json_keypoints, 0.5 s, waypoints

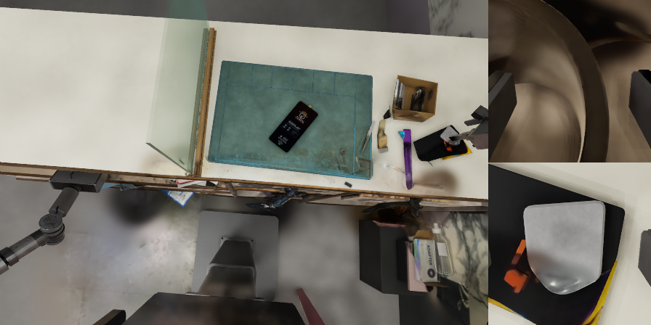R 528 -630 312, 13 12 -98, 72 -70 1, 60. L 418 573 45, 81 6 -58, 0 -99 -11, 47. Camera 250 -24 997, 20 1 -98, 8 -100 0
{"right": {"points": [512.8, -644.2, 429.7, 499.2, -601.6, 311.3, 556.7, -657.6, 311.8]}, "left": {"points": [320.3, 565.0, 114.7, 417.4, 539.5, 41.0, 417.6, 606.0, 48.7]}}

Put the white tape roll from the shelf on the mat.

{"right": {"points": [512.8, -644.0, 429.8, 499.7, -601.7, 311.5, 556.4, -657.0, 311.9]}, "left": {"points": [322.8, 563.9, 111.5, 420.3, 560.7, 41.0, 420.5, 580.6, 43.1]}}
